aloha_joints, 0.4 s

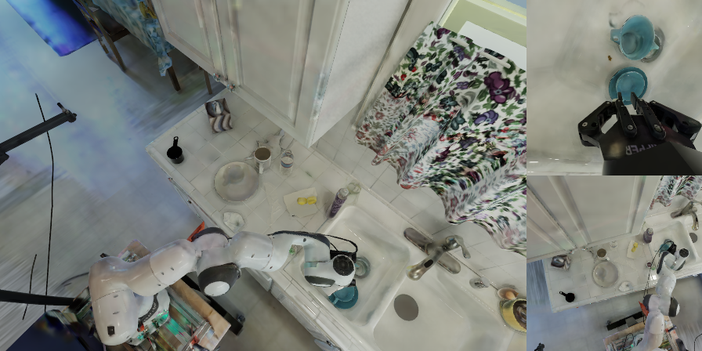R joints -27 68 -27 -67 29 139 96, 538 -578 139, 3 -19 -98, 46 -87 18, 25. Camera 240 -392 1438, 36 28 -89, 61 -79 0
[-0.471, 1.188, -0.480, -1.175, 0.507, 2.426, 1.676, 0.28]

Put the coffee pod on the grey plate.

[-0.382, 0.910, -0.527, -1.385, 0.444, 2.290, 1.623, 0.44]
